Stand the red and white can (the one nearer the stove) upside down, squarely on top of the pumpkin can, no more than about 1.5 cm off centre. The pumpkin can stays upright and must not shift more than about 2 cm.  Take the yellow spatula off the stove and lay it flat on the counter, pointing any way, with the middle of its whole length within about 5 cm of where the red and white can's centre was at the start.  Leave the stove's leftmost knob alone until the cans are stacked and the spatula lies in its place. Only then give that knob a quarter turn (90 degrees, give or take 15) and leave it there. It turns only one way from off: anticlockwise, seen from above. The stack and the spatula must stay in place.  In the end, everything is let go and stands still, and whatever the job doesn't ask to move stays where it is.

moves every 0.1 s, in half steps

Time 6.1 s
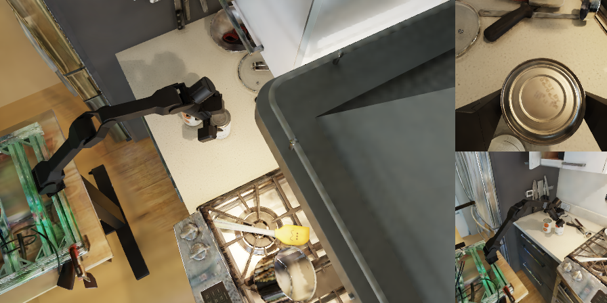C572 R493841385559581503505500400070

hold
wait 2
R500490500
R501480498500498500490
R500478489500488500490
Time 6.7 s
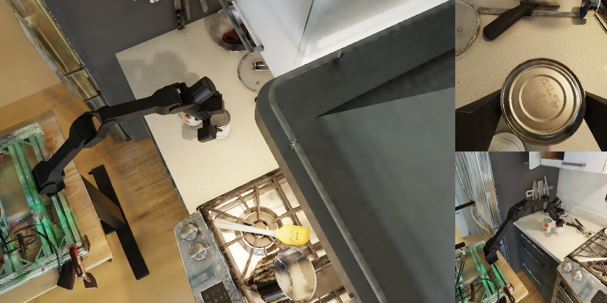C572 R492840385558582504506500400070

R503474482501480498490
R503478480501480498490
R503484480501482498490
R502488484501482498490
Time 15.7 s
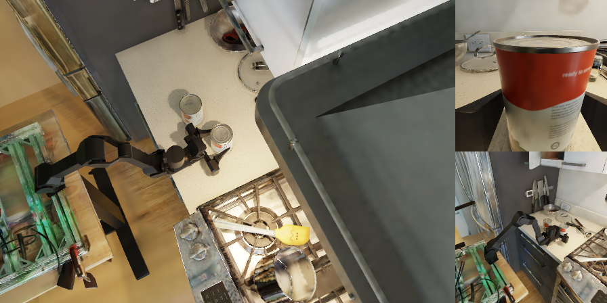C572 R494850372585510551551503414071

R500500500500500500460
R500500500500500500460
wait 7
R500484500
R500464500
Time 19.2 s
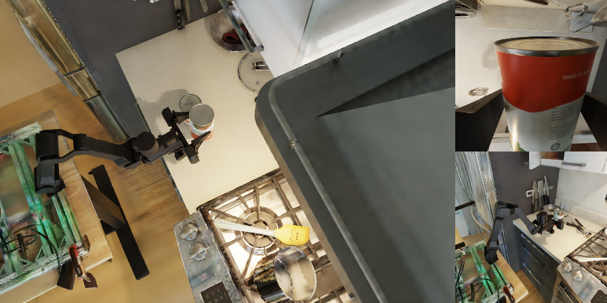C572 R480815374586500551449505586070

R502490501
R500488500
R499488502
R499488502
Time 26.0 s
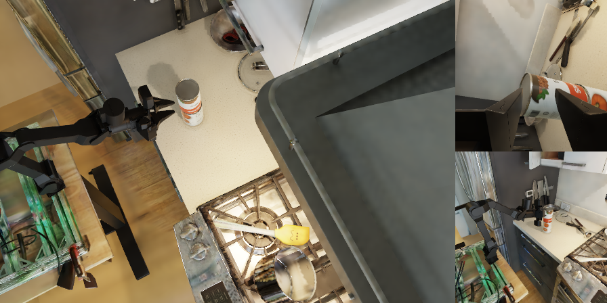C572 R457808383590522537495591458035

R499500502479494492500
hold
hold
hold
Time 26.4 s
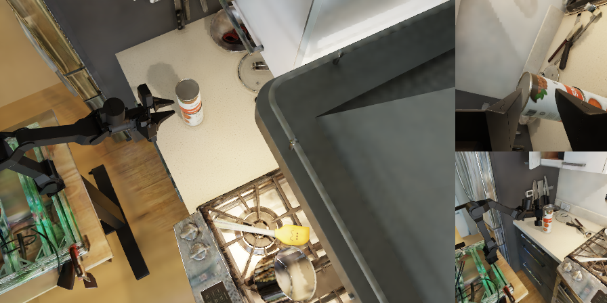C572 R457808383590523537496589455035

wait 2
R506500496498502499500
R520504486490504503500
R540510473479506505500
R560518461467506507500
R575526443460506510500
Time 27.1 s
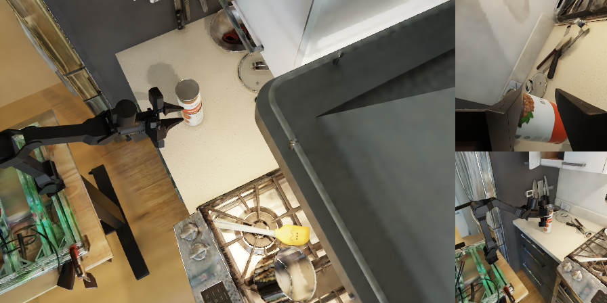C572 R466810377590531530491581442035

R584532427455506517500
R587538407451506522500
R584544393448502525500
R577548377449500527500
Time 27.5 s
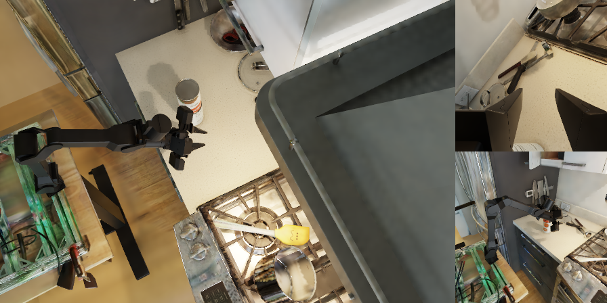C572 R483818357584552514479554419035

R566552367452496531500
R552556359455494534500
R538556356460492536500
R522554359465490536500
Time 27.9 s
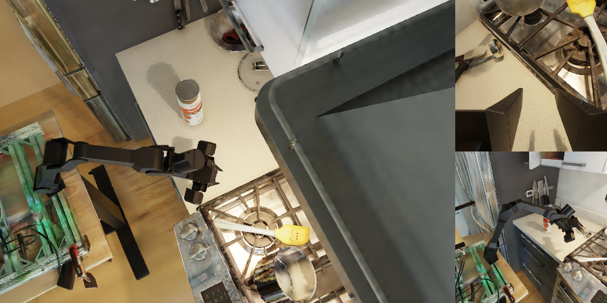C572 R492829329569573499475523406035

R508550366472488534500
R497548379477488532500
R491542396483488528500
R485536417489490524500
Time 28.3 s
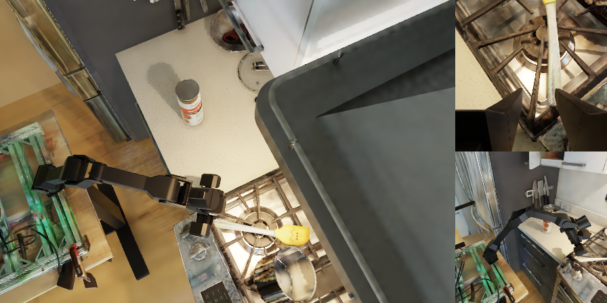C572 R491838306552585493480504402035

R487524439494492517500
R490514464496496509500
R497506486
hold
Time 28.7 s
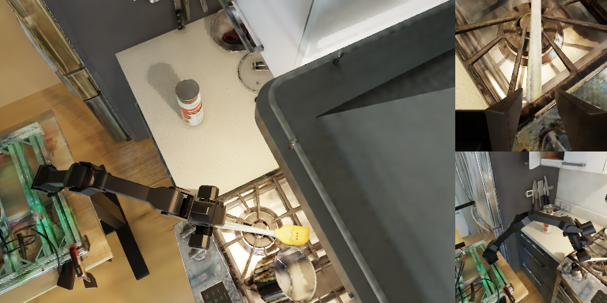C572 R489841300547588493483501401035

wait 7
R502506501
R506512500
R511518500
R511520498500502500500
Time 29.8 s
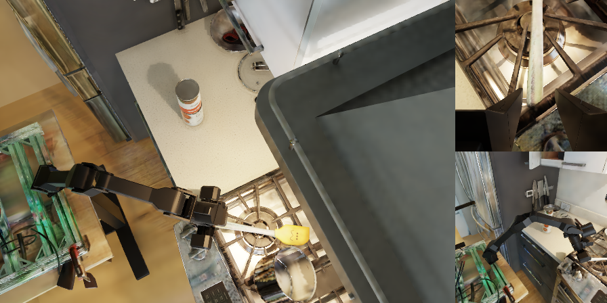C572 R491843300547588493483501401035

R511520500
R509514499
R509510499
R509512499500502500500
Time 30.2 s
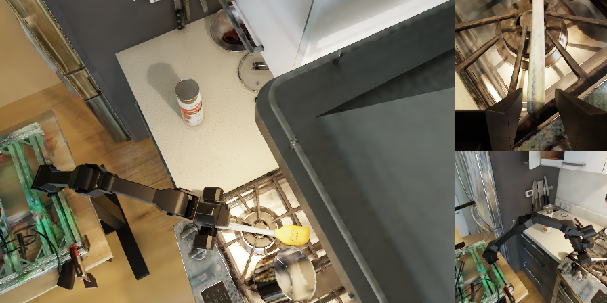C572 R493846300547588493482501402035

R507516498
R507514498
R506510500
R504508500
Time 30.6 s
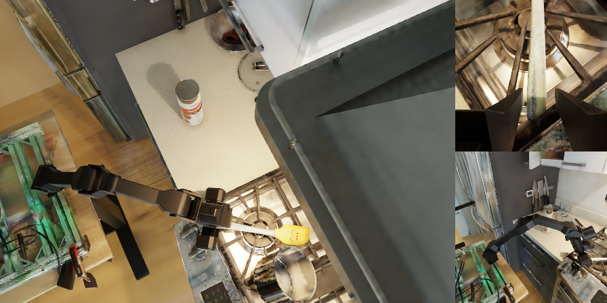C572 R494849300547588492481501402035

R504508500
R504508500
R504506500
R505508498
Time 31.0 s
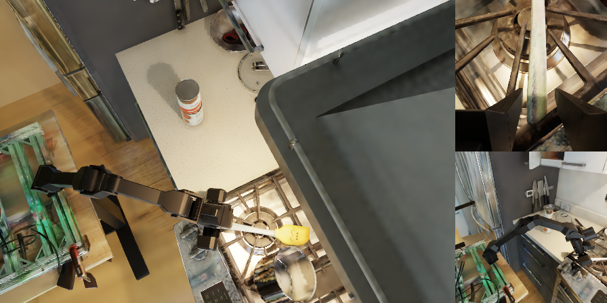C572 R495850300547588492481501402035

R506506500
R505508498
R505508498
R505508498
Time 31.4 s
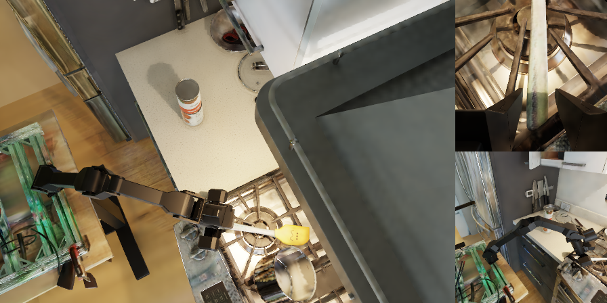C572 R496852300547588492481501402035

R504506501
R502504501
R503506499
R504508500
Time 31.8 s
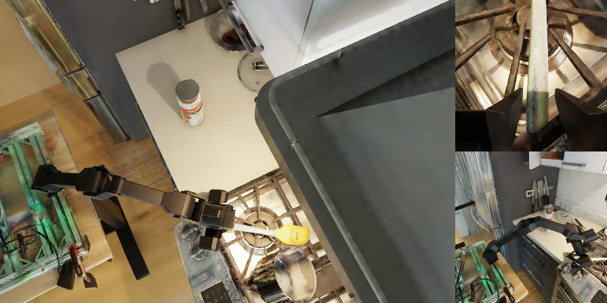C572 R496853299547588492481501402035

R504506500
R503502499500500500464
R500500500500500500464
R500500500500500500477
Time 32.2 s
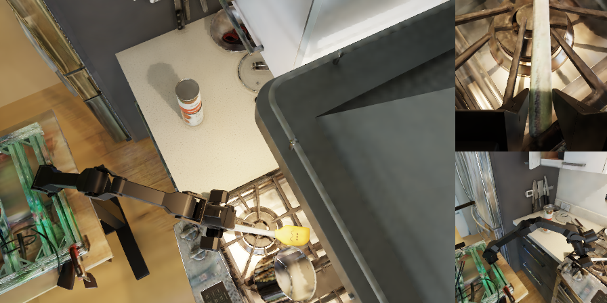C572 R497854299547588492481501402021

R499500502500500500479
R500500500500500500479
R500500500500500500479
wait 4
R496486500
R493474502
R485446505
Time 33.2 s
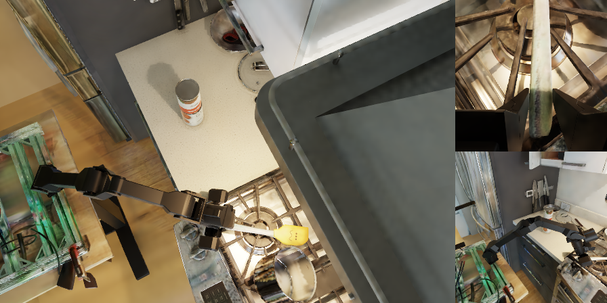C572 R495851300546588493481502402021

R482426508500498500490
R477430526500484500490
R476442545500472500490
R474454556499464502490
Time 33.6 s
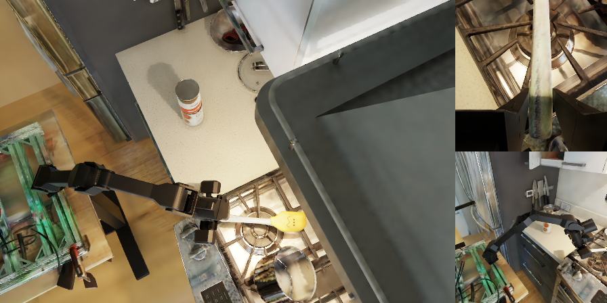C572 R491838305547589498493502400021

R473456560499462502490
R472456562500460500490
R474458563500460500490
R474456563500460500490
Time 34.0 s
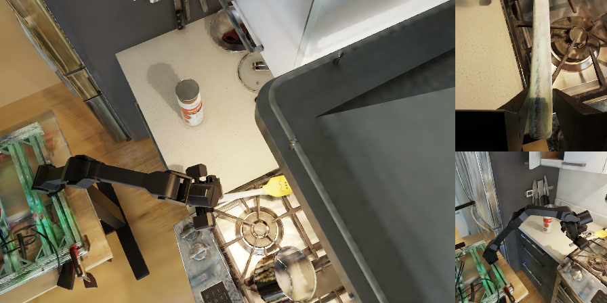C572 R486829318545589511520502402021

R472454562499460502490
R474454563498460499490
R473454560498462499490
R480466548500470500490
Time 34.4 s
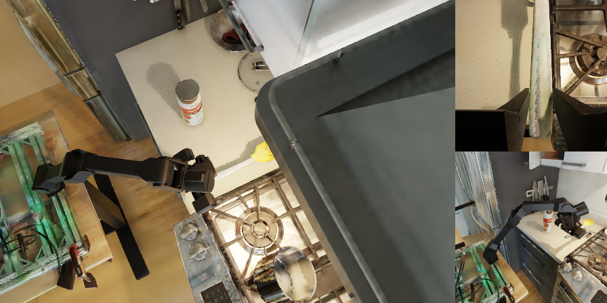C572 R482821330540589522545502411021

R485474535500478500490
R494486517500488500490
R498494506
hold
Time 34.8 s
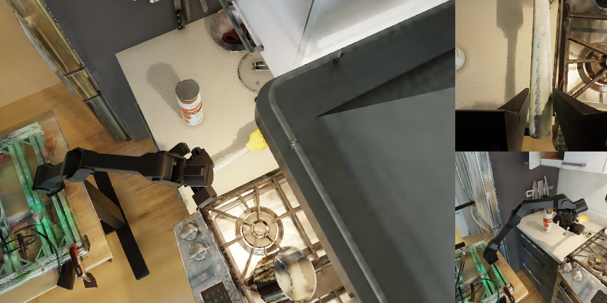C572 R480818333538589525551503414021

hold
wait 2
R502508507
R507532526500492500490
R510566551500484500490
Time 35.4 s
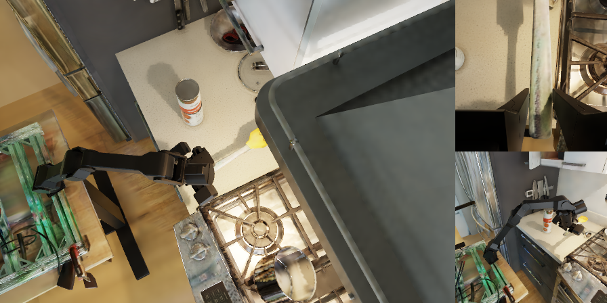C572 R481822336537589526554502416021

R507594576499478502490
R496614588499476502490
R483622594500474500490
R468620590500474500490
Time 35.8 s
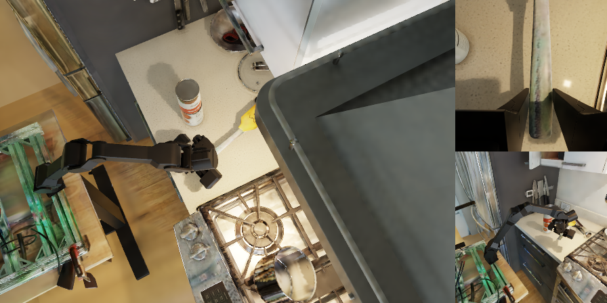C572 R479845353532589532567503426021

R458604580500476500490
R459580562499482502490
R471550536499488502490
R488518515
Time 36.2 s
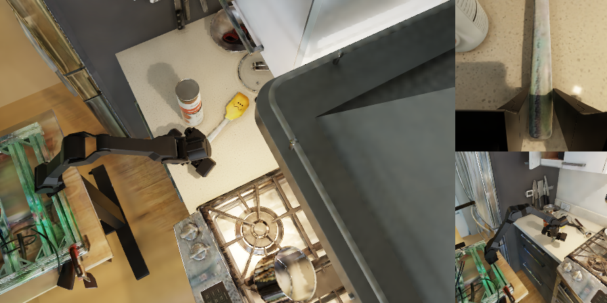C572 R472858363527590535575503434021

R497504503
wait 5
R500504500
R500508500
R500510500
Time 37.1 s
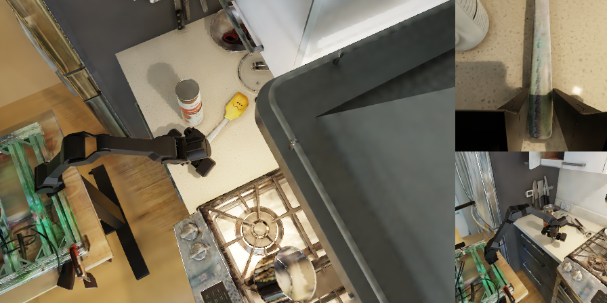C572 R472859364528589535576503434021

R498512499
R498512499
R498512499
R498512499
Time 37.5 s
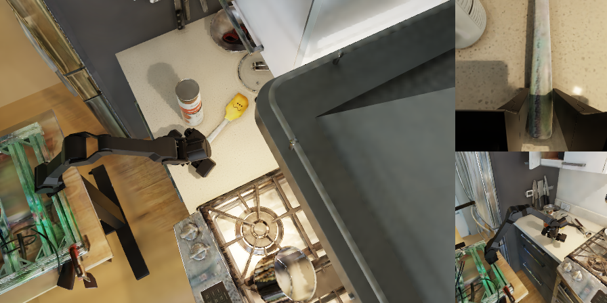C572 R472861363528589535575503434021

R498512499
R498512499
R497512501
R498512499
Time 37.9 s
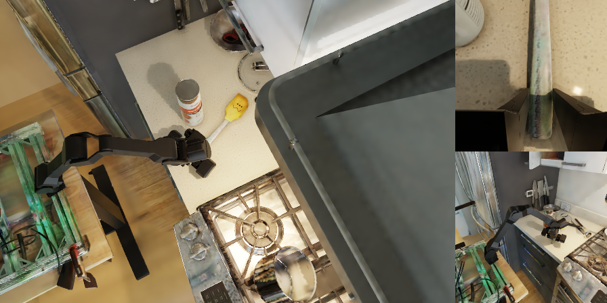C572 R472862364528589535576502434021

R500500500
R500500500
R501504498
hold
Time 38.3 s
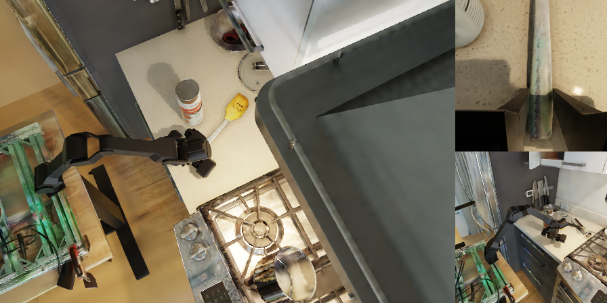C572 R473862364528589536576503435021

R498504499
R498502499500500500514
R496502499500500500511
R498500499500500500511
hold
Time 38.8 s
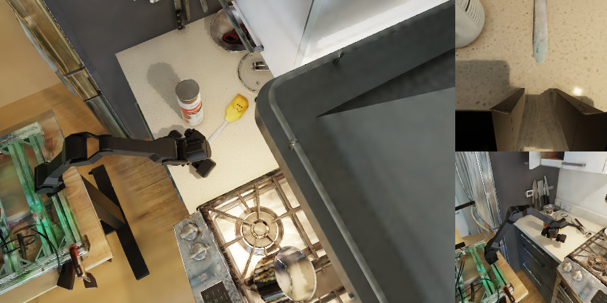C572 R472862364528589536576503435031

R499486497
R499468497
R496444481500504500500
R493428463500508500500
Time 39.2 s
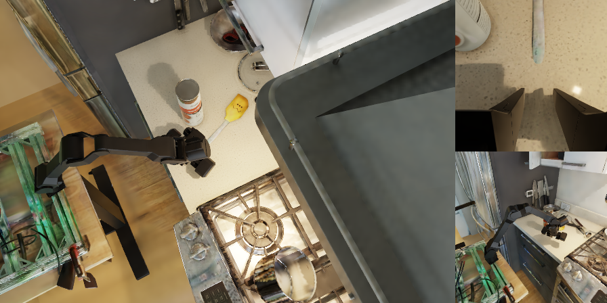C572 R472855361528589535574503433031

R491424434501514498500
R489430417501518498500
R491450428500516500507
R495462447498512499507
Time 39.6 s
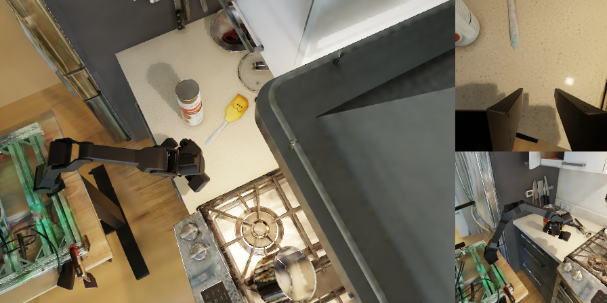C572 R470842348532589532567503426037

R496482477
R497494490
hold
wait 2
R503502475499504502500
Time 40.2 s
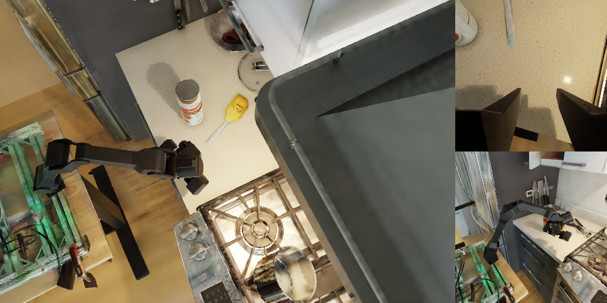C572 R470840345533589531566502425038

R507506415496514505500
R504510343492526510500
R490514293491536514500
R472512283492536514500
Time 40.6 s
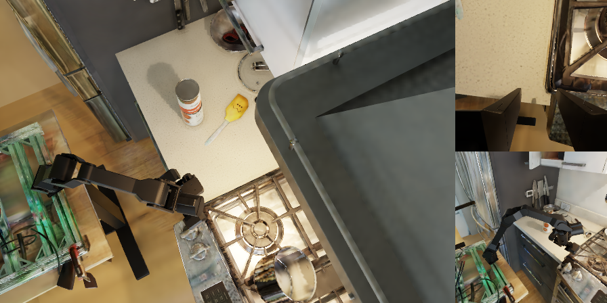C572 R469842314531593521550502414038

R458512315495530513500
R465506379496520509500
R484502451499508504500
R498500493
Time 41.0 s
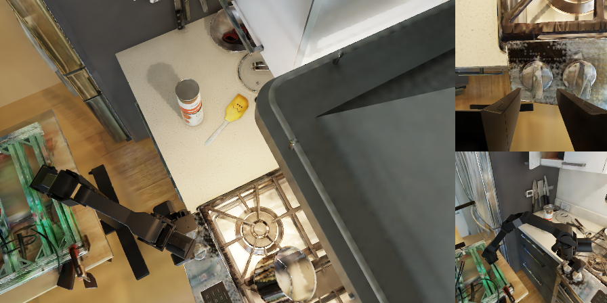C572 R464844293529595516540503408038

hold
hold
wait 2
R500506500
R502514501500496500500
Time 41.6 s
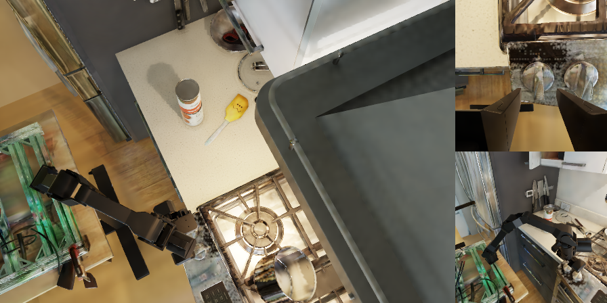C572 R464844293529594516540503409038

R502516501
R502518501500496500500
R504516501
R504514501500496500500
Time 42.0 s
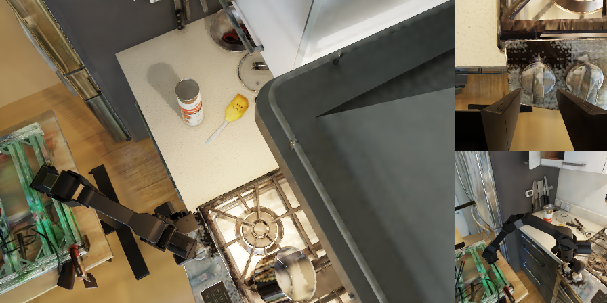C572 R465848293528594516542503409038

R503514499
R500510500
R502508501
R501508503
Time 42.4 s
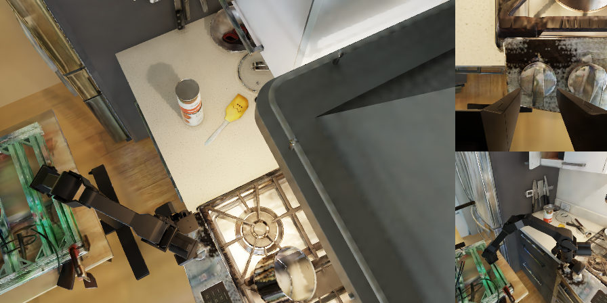C572 R465850294528594517543503410038

R502508501
R502508501
R504510501
R504510501
